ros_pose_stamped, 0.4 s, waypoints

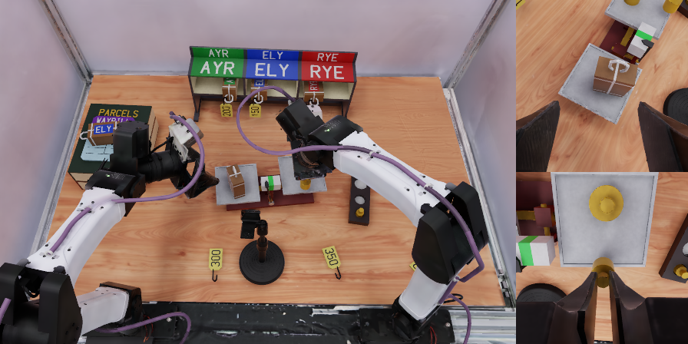R 309 -84 150, 44 3 -90, 13 -99 3, 13. L 300 144 185, 48 -78 -41, -83 -55 8, 74. Camera -164 16 965, 50 1 -86, 2 -100 0
right_pose: {position: {x: 0.3092, y: -0.0844, z: 0.1504}, orientation: {x: -0.971, y: -0.068, z: -0.229, w: 0.001}}
right_gripper: {position: 0.0125}
left_pose: {position: {x: 0.3004, y: 0.1442, z: 0.1849}, orientation: {x: 0.751, y: -0.378, z: 0.461, w: 0.285}}
left_gripper: {position: 0.0737}

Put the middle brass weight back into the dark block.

right_pose: {position: {x: 0.2656, y: -0.1982, z: 0.2121}, orientation: {x: -0.965, y: -0.079, z: -0.250, w: 0.020}}
right_gripper: {position: 0.0000}
left_pose: {position: {x: 0.3004, y: 0.1443, z: 0.1850}, orientation: {x: 0.751, y: -0.377, z: 0.461, w: 0.285}}
left_gripper: {position: 0.0736}
